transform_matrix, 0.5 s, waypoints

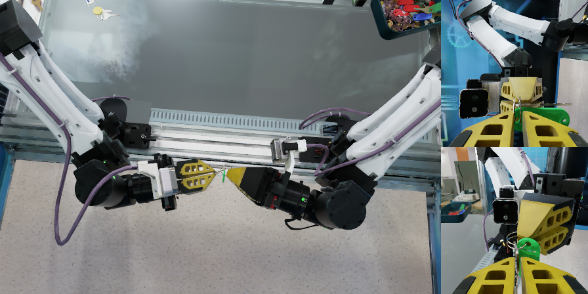R 112 -21 233, -27 96 2, 96 27 0, 2. L 113 21 241, -28 -96 -1, 0 1 -100, 5. Camera 168 4 752, -20 -2 -98, -8 100 0
right matrix: 0.003 0.962 -0.274 0.112 -0.019 0.274 0.962 -0.021 1.000 0.002 0.019 0.233; gripper: 0.002
left matrix: -0.960 -0.002 -0.280 0.113 0.280 0.007 -0.960 0.021 0.004 -1.000 -0.006 0.241; gripper: 0.005

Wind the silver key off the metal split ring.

right matrix: 0.019 0.999 -0.031 0.157 -0.015 0.031 0.999 -0.021 1.000 -0.018 0.015 0.230; gripper: 0.000
left matrix: -1.000 0.006 -0.021 0.162 0.021 -0.003 -1.000 0.024 -0.006 -1.000 0.003 0.241; gripper: 0.000
